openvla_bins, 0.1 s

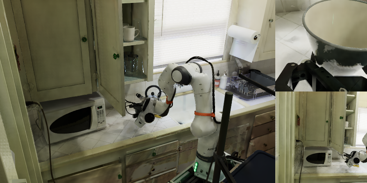R 20 185 2034, -17 3 98, 98 -8 18, 76. Camera 1142, 0 -90 -43

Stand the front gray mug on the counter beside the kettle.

128 134 133 128 128 128 102
